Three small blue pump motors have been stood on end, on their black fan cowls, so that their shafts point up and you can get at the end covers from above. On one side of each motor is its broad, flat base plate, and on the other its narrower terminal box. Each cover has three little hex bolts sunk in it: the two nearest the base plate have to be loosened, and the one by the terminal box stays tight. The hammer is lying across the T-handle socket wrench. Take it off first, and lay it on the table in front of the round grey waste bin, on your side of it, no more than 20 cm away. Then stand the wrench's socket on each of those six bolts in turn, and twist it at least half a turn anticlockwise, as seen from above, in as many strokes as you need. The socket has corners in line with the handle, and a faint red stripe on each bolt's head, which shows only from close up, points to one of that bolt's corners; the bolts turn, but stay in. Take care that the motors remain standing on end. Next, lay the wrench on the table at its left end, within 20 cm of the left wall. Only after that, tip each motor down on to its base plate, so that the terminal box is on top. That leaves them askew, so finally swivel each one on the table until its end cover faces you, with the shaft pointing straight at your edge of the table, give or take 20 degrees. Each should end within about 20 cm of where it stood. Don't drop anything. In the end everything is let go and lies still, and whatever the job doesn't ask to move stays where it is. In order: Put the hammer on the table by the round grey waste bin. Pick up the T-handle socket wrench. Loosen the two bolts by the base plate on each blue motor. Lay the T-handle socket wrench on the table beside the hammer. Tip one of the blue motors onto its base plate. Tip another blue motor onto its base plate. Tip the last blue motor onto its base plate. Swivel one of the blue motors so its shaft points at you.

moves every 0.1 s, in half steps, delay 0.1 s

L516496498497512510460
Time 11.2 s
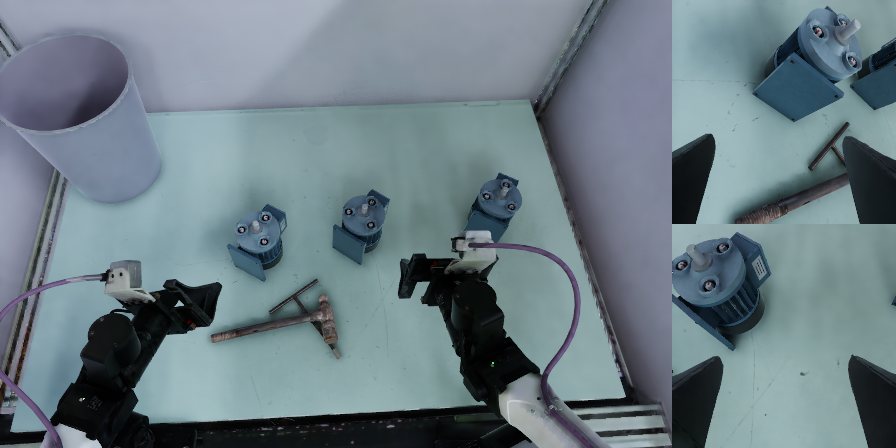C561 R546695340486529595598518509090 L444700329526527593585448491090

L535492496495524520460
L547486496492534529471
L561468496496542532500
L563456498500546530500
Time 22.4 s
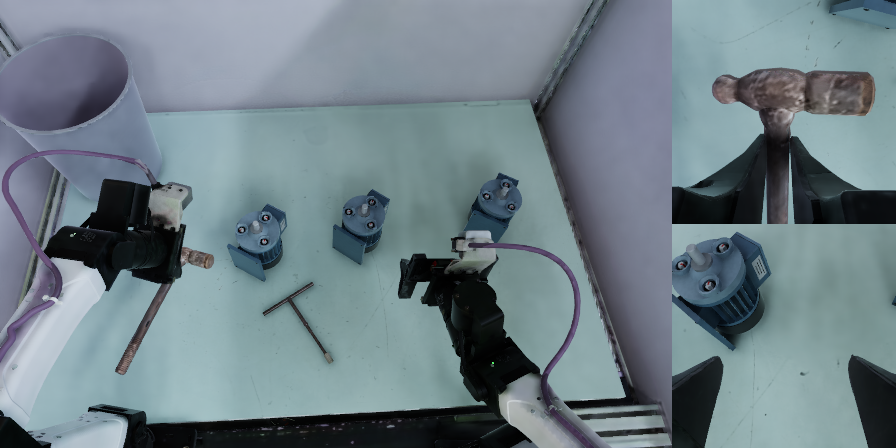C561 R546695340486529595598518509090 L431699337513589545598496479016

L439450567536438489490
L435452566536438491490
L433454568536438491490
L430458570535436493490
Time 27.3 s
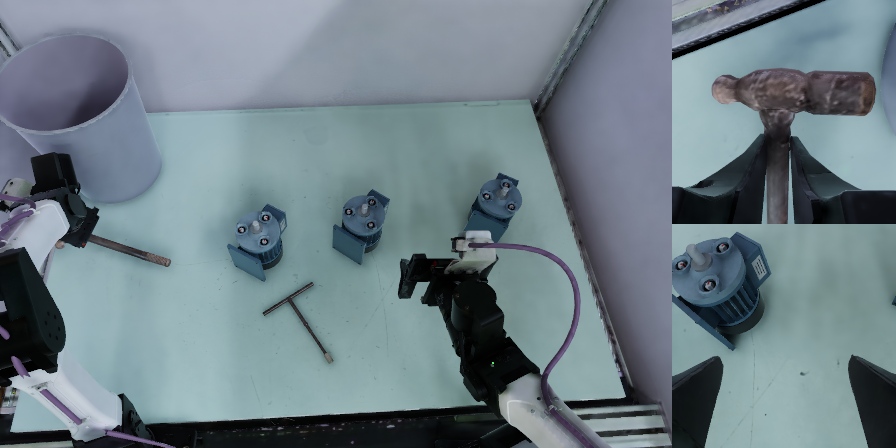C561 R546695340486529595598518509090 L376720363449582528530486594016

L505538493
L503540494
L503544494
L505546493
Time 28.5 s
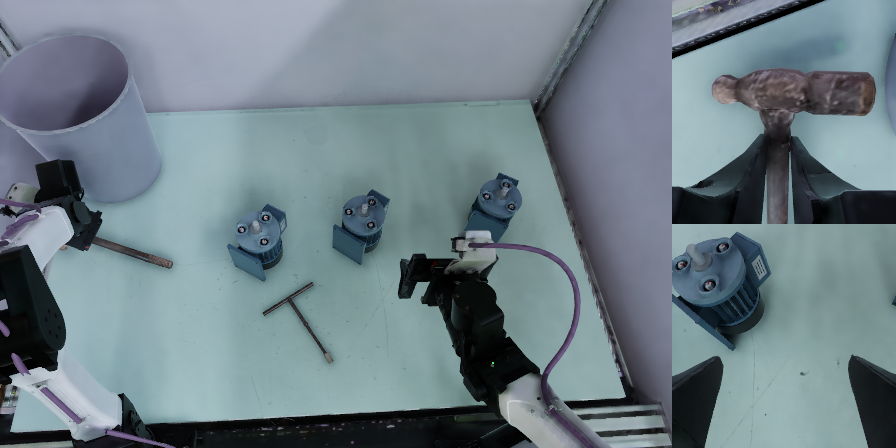C561 R546695340486529595598518509090 L376724363449580530530484594016

L506564487490502497490
L506564487490502497490
L506566487490502497490
L506566487490502497490
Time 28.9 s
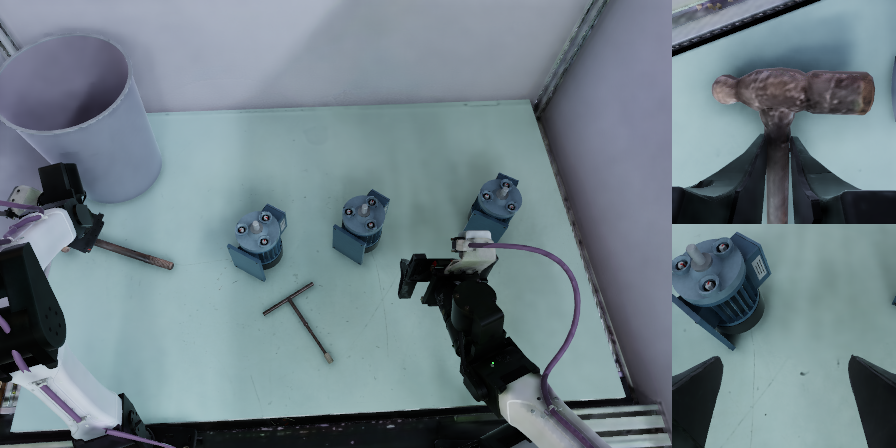C561 R546695340486529595598518509090 L376726364448580530530484594016

L506562485490502497490
L506558485488502496490
L508558483488502496490
L509558481488502496490
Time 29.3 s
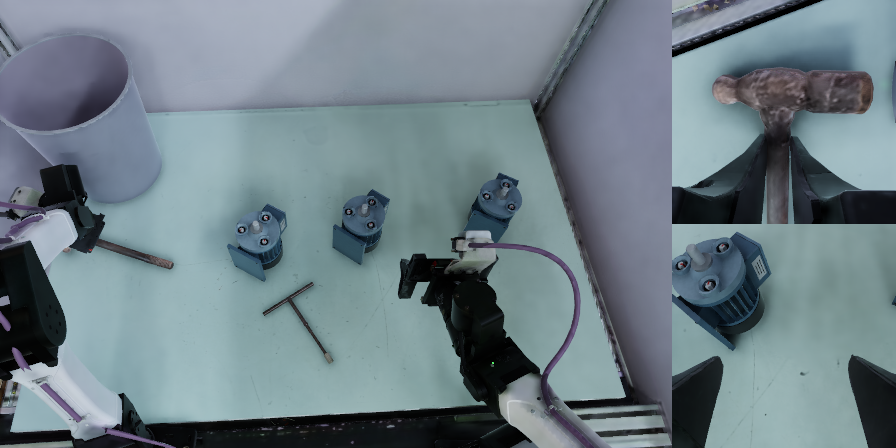C561 R546695340486529595598518509090 L375726364448580531530483594016

L509558481488502496490
L500500500500500500490
L500500500500500500490
L505500495
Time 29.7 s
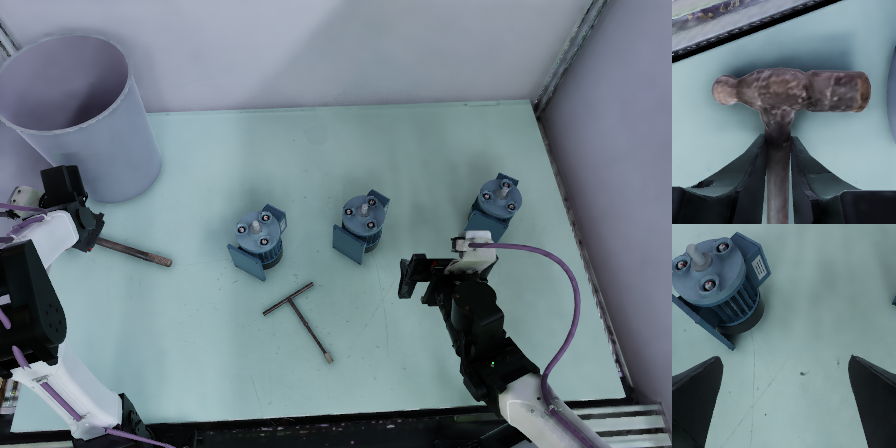C561 R546695340486529595598518509090 L375727365447578532530481594016

L505500495
L505500495498500498529
L505500495498500498529
L505500495498500498527
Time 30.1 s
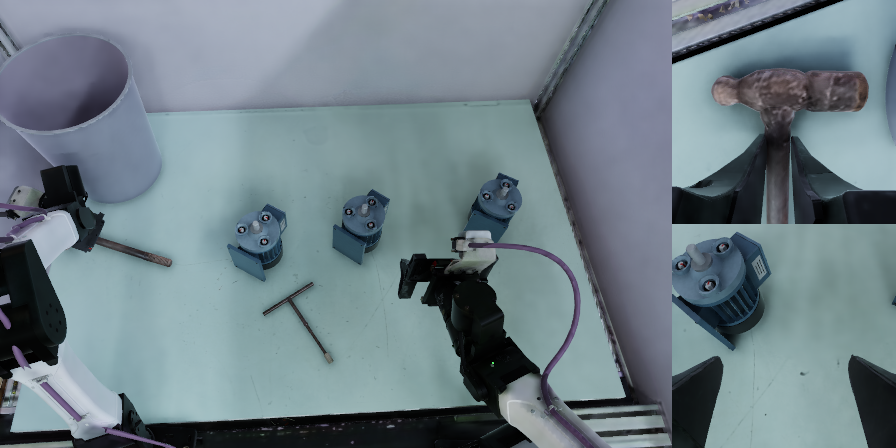C561 R546695340486529595598518509090 L374726366446577534530480593042

L510506485493502495500
L510508483491502495500
L510508483491502495500
L510508483493502495500
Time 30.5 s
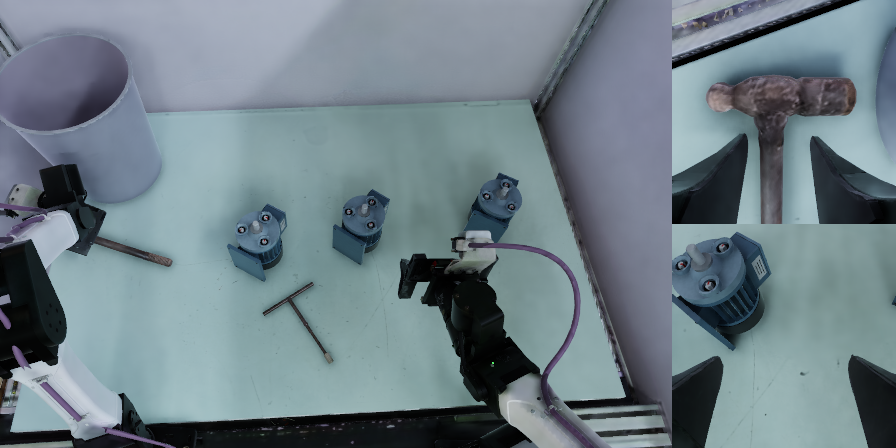C561 R546695340486529595598518509090 L374726366446577533529480593044

L508504489495502495500
L507502493
L506500497
L504498501
